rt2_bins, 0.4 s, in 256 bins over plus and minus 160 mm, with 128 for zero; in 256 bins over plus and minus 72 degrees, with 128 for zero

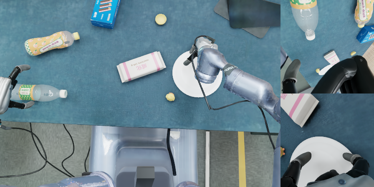R 463 -145 33, -21 43 -88, 86 -35 -38, 62, tips 6 86 129, -3 136 144, -12 77 84, -30 81 77, -49 79 77. L 266 396 181, 39 -53 -75, 90 8 42, 101, tips 7 63 137, 13 155 141, 24 86 75, 39 85 65, 53 88 52. Camera 146 13 849, 19 3 -98, 9 -100 -1

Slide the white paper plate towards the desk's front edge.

0 78 110 128 128 128 128 103 128 128 128 128 128 128 128 128 128 128 128 128 128 128 128 128 128 128 128 128 128 0 128 128 128 128 128 128 128 128 128 128 128 128 128 128 128
